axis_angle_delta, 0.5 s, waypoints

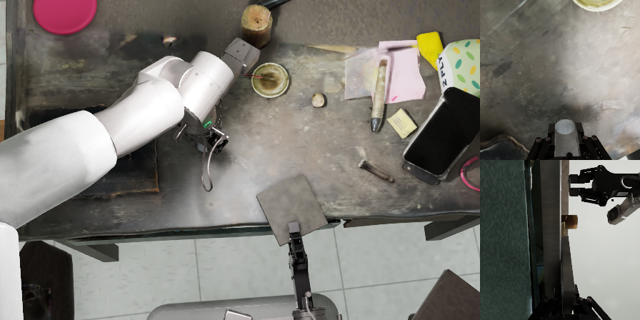R 313 -96 6, 100 6 1, -1 -1 100, 12. L 469 51 35, -1 0 -100, -59 -81 1, 26. Camera 162 6 1023, 27 -2 -96, -6 -100 0

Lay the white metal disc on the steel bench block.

right position: 0.0 0.0 0.0; gripper: 3.6
left position: 0.1 0.0 0.1; rotation: -0.38 -0.81 -0.44 0.1; gripper: 1.9
